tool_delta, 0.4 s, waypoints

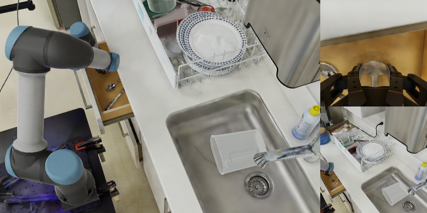R -272 1545 1116, 22 97 3, -16 0 99, 43. Camera 1419, 0 86 50, 100 0 0

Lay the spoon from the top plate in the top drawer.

R500500502500500499517
